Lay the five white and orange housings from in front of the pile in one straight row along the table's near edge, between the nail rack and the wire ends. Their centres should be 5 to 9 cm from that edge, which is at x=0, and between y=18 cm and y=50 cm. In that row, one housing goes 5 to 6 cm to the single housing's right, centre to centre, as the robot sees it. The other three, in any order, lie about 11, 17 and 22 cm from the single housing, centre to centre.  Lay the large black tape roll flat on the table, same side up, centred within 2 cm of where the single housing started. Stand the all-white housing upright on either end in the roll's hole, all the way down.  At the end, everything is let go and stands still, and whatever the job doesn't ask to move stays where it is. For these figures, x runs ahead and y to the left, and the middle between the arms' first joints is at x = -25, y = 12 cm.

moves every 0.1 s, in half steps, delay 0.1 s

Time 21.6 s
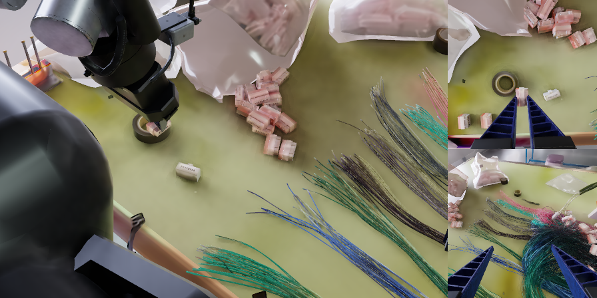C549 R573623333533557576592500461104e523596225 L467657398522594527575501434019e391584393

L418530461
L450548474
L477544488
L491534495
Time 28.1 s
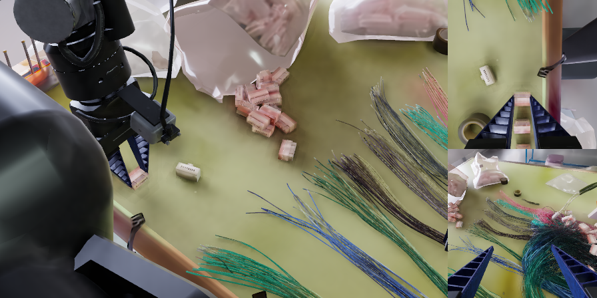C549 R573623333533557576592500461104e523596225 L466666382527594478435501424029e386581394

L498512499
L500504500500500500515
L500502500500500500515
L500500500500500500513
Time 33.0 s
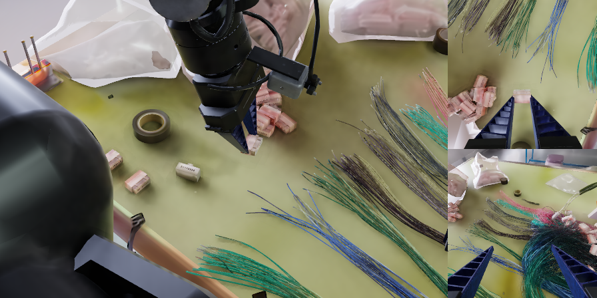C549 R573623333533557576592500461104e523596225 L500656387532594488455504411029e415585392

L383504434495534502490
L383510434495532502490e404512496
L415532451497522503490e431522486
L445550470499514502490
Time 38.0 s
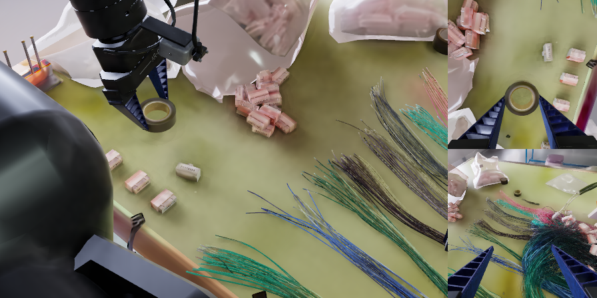C549 R573623333533557576592500461104e523596225 L475658407531594486458500409059e396583394

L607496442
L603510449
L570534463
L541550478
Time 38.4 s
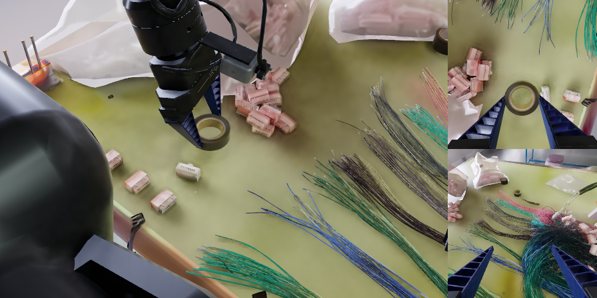C549 R573623333533557576592500461104e523596225 L495659395532594485456500410059e410586393

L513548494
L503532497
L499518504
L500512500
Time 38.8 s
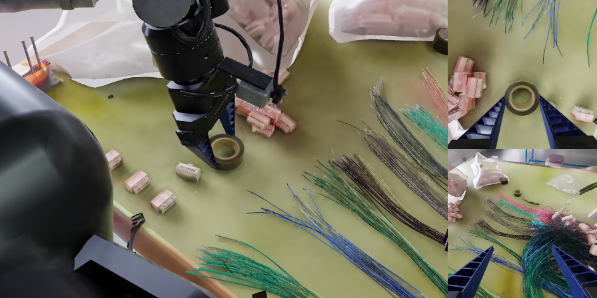C549 R573623333533557576592500461104e523596225 L497667395531594485457500410059e414589390

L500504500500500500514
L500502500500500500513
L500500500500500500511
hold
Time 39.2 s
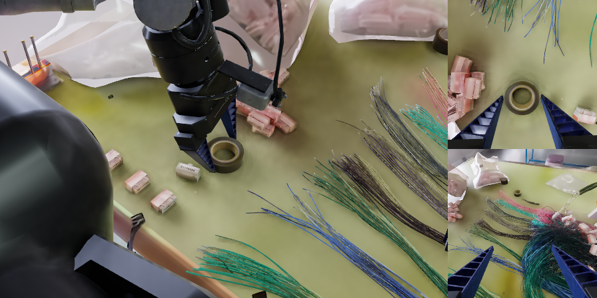C549 R573623333533557576592500461104e523596225 L497667395531594485457500410070e414589390

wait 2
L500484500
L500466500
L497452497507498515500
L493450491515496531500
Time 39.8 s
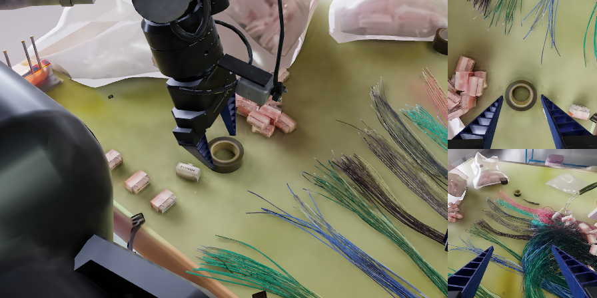C549 R573623333533557576592500461104e523596225 L495662395526596487458499409070e418587390

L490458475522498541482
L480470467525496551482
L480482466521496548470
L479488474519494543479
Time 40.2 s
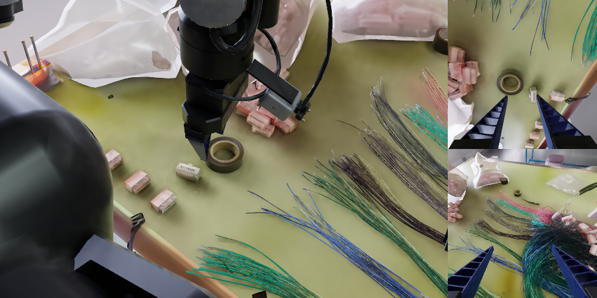C549 R573623333533557576592500461104e523596225 L492656388494600502461499408045e433581387

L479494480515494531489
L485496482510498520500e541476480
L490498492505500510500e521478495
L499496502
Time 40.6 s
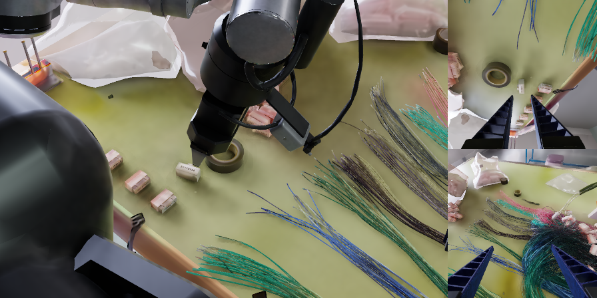C549 R573623333533557576592500461104e523596225 L488655384478597509463500407034e443578382

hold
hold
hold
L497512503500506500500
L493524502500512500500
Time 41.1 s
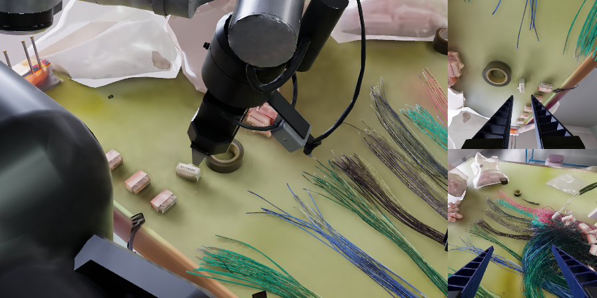C549 R573623333533557576592500461104e523596225 L489655385478597509461500408034e444577382

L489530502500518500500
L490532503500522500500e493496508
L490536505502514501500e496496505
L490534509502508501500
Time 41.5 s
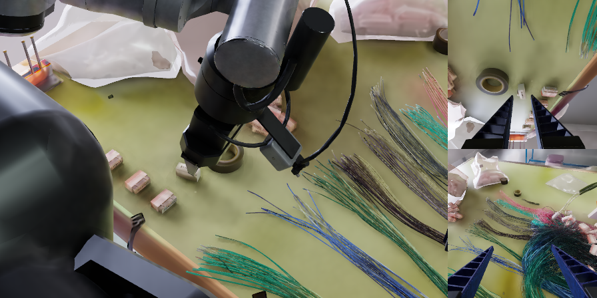C549 R573623333533557576592500461104e523596225 L487662385479597512451500413034e442578383

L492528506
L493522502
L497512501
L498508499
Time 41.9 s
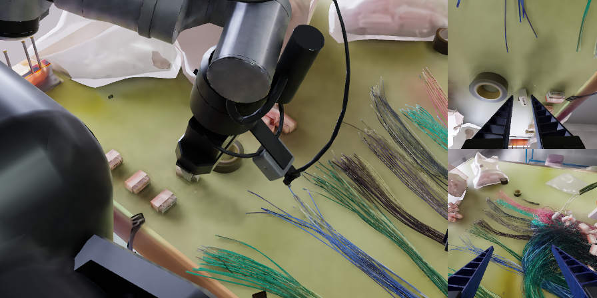C549 R573623333533557576592500461104e523596225 L486666386479597512449500414034e442579383

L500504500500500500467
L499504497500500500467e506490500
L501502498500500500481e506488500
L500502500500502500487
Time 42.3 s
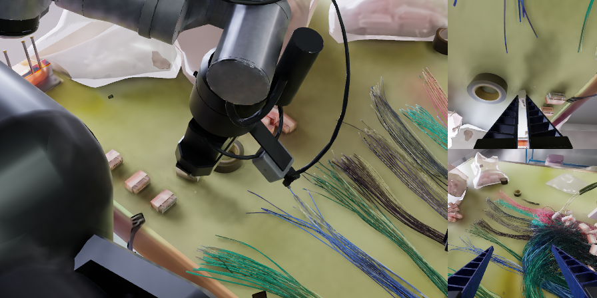C549 R573623333533557576592500461104e523596225 L485667386479597512450500414014e442578383

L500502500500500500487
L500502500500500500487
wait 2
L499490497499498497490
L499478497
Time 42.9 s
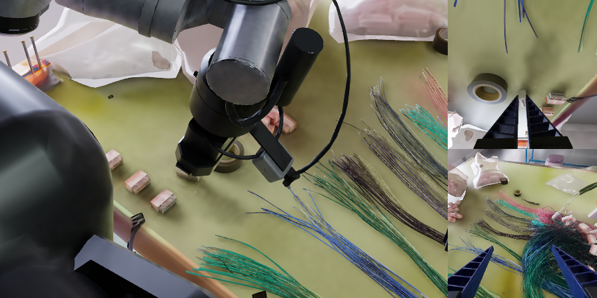C549 R573623333533557576592500461104e523596225 L485666386480597512450501413014e440577385

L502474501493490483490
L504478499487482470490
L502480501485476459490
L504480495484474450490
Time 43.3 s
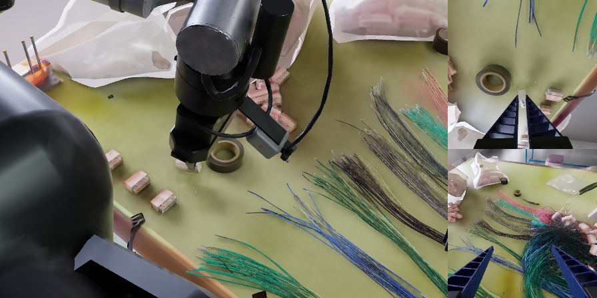C549 R573623333533557576592500461104e523596225 L486662386498600504461503408014e427576392

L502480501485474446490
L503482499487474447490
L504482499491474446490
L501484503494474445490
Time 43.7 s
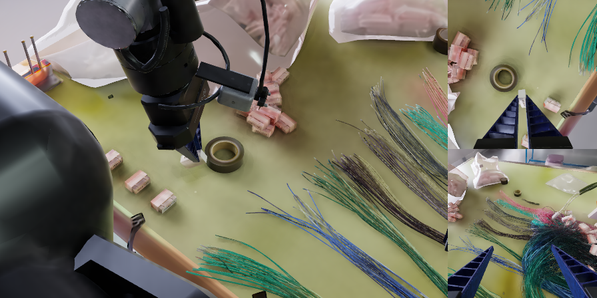C549 R573623333533557576592500461104e523596225 L488658388538593500483507402014e402578396

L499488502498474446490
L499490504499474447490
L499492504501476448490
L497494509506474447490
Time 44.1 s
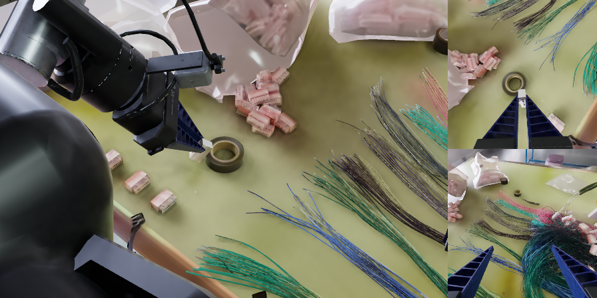C549 R573623333533557576592500461104e523596225 L490655391571570512506511401014e380587387

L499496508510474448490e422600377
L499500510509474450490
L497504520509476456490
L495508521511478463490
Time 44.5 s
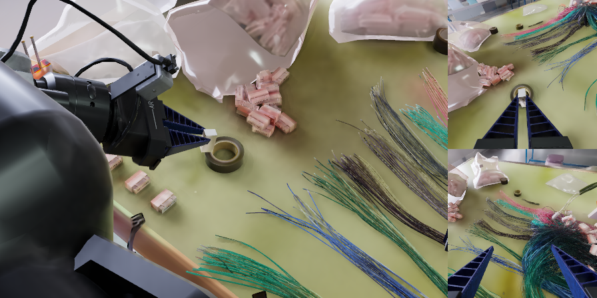C549 R573623333533557576592500461104e523596225 L491653393588538529526513404014e369604364

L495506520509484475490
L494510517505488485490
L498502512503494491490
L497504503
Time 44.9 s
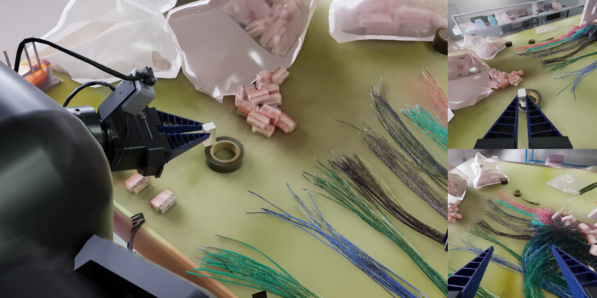C549 R573623333533557576592500461104e523596225 L491654396589524538536514408014e370613345

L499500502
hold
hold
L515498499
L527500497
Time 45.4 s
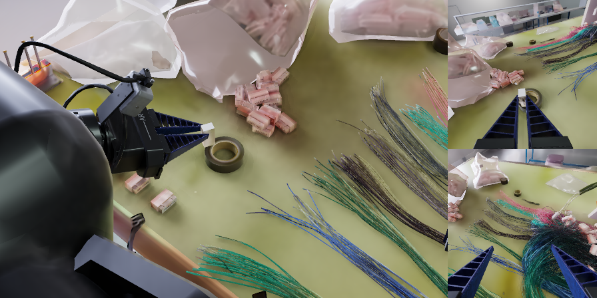C549 R573623333533557576592500461104e523596225 L491654396589524539536514408014e372614344

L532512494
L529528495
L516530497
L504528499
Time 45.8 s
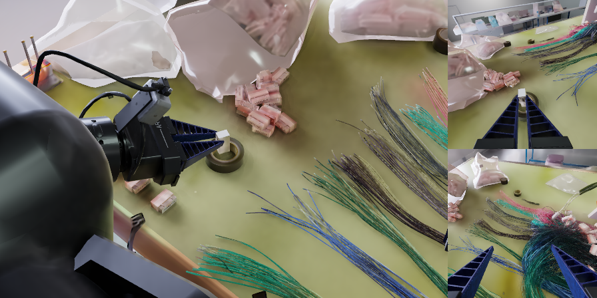C549 R573623333533557576592500461104e523596225 L496658395589524538536513408014e376616343

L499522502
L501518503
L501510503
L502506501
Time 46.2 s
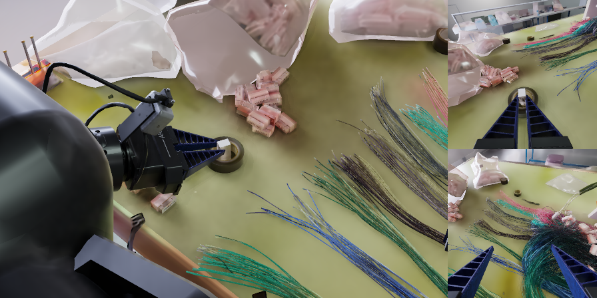C549 R573623333533557576592500461104e523596225 L496662395589524538536513408014e378617341

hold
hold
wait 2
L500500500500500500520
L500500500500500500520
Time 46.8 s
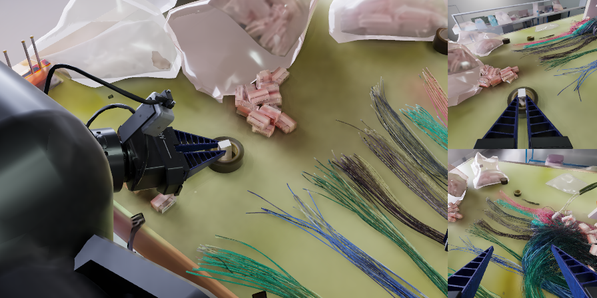C549 R573623333533557576592500461104e523596225 L497662395589523538536513408017e379617341

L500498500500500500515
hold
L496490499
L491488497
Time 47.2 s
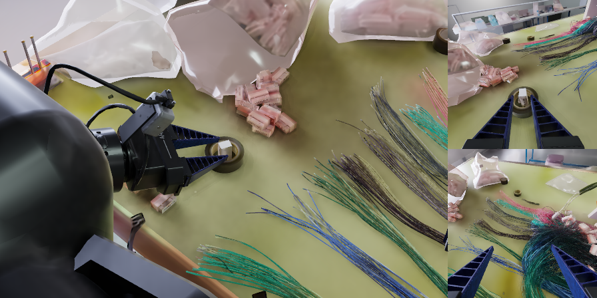C549 R573623333533557576592500461104e523596225 L496661395589523538536514408033e378617341

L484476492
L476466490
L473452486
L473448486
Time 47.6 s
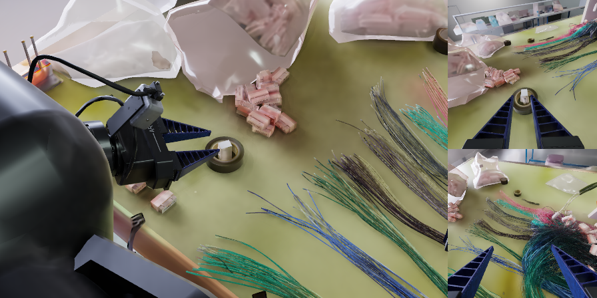C549 R573623333533557576592500461104e523596225 L492655394589524539536514408033e372614341

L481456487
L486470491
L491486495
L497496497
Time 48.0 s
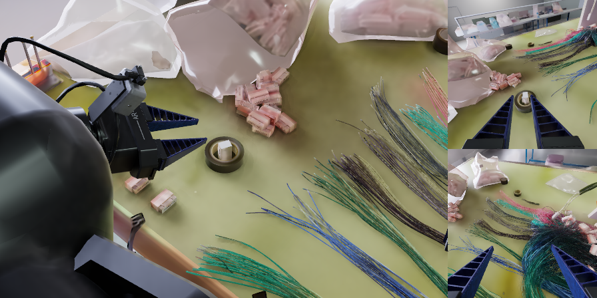C549 R573623333533557576592500461104e523596225 L489649392589523538536514408033e367612342

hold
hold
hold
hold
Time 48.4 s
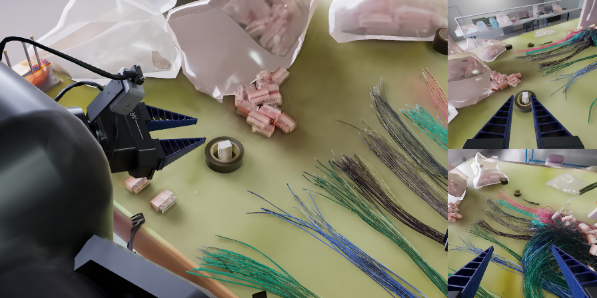C549 R573623333533557576592500461104e523596225 L489649392589523538536514408033e367611342

hold
hold
hold
hold
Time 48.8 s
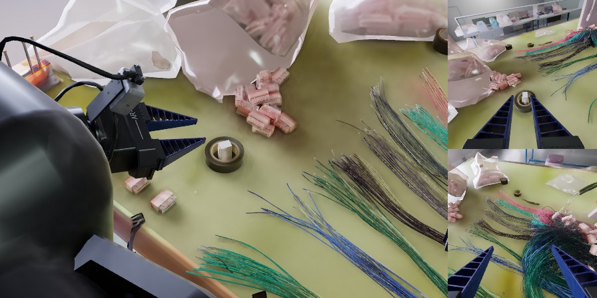C549 R573623333533557576592500461104e523596225 L489649392589523538536514408033e366611342

hold
hold
hold
hold
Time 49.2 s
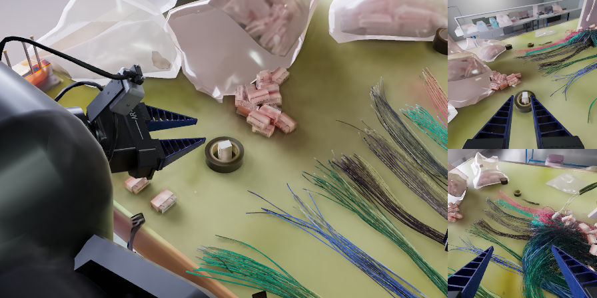C549 R573623333533557576592500461104e523596225 L489649392589523538536514408033e366611342

done
